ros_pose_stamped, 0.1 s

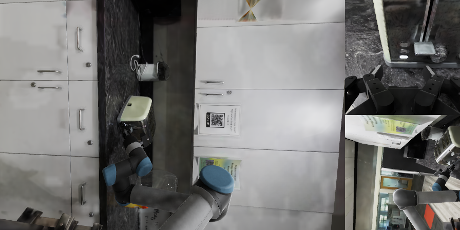R 648 -60 48, 78 -8 -62, -10 -100 0, 71. Camera 194 561 394, 67 -73 -9, 8 -5 100
pose: {position: {x: 0.6480, y: -0.0604, z: 0.0478}, orientation: {x: 0.899, y: -0.045, z: 0.436, w: 0.021}}
gripper: {position: 0.0712}

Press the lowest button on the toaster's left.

pose: {position: {x: 0.6509, y: -0.0616, z: 0.0500}, orientation: {x: 0.898, y: -0.045, z: 0.436, w: 0.020}}
gripper: {position: 0.0298}
